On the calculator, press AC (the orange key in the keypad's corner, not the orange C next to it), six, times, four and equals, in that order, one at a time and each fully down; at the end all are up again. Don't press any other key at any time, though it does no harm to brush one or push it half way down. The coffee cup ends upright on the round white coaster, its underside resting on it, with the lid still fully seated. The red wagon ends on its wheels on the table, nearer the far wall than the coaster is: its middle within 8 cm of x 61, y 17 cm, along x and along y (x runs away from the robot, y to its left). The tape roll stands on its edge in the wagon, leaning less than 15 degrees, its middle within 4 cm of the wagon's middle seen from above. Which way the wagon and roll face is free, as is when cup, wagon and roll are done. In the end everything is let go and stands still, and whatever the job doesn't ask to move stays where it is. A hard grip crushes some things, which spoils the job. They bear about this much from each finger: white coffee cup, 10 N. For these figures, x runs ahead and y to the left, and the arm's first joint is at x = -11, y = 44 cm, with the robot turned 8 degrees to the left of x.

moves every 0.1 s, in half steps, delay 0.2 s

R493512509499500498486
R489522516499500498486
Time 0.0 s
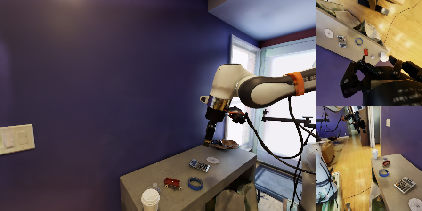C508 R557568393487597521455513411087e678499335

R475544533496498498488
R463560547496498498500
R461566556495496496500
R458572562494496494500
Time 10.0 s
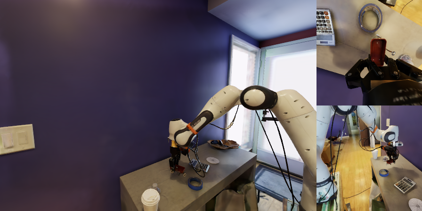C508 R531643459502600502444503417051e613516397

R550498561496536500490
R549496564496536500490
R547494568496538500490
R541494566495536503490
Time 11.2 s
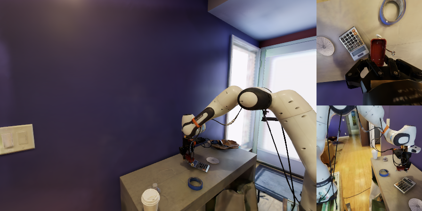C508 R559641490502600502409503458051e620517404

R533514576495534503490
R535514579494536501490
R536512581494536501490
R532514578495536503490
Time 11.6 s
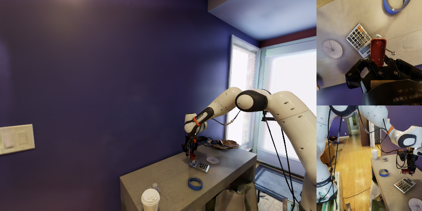C508 R566641499502600502404502472051e621519408

R534514582495536503490
R537514583495536503490
R534514582495534503490
R535516584495534503490
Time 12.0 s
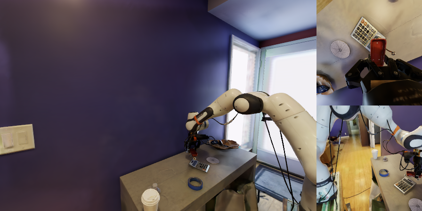C508 R575641511502600501400502493051e622523412

R536516585495534503490
R536518585495534503490
R537520587495534503490
R538522589495534503490
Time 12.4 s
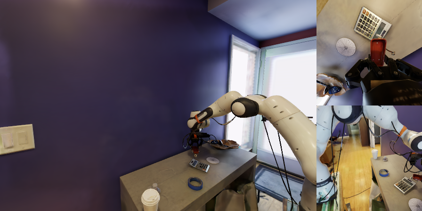C508 R584640522502600501401502510051e623528417

R537522590496534505490
R528542583496530505490
R519560575496524505490
R509570562496518505490
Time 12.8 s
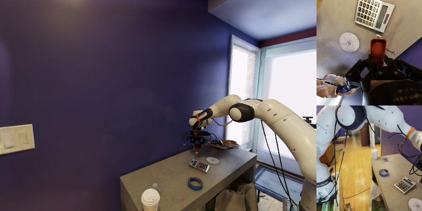C508 R592640533502600500404502527051e625536423

R496574544498512504490
R489568529498506504490
R485558518
R483548515
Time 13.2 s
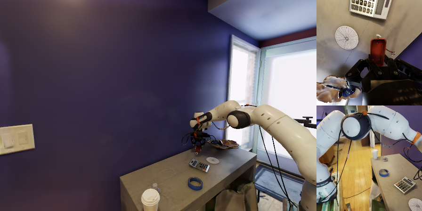C508 R597648541502600500407502536051e626546429

R485538514
R487534513
R487534510
R489534509
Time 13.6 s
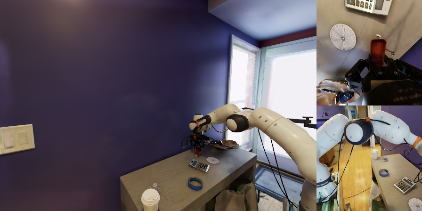C508 R596653541503600499407503537051e626551430

R491528505
R493522500
R492516502
R492516502
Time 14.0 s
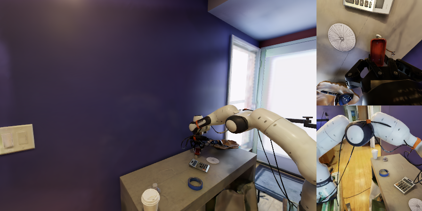C508 R596655541503600499407503537051e626552431

R491516501
R491516501
R493516500
R494516501
R497514502
R499508503
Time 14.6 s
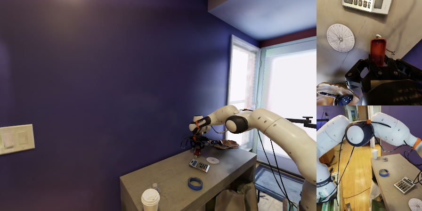C508 R595656541501600499407502537051e626553431

R498502504
R498498504
R498498504
R498498504
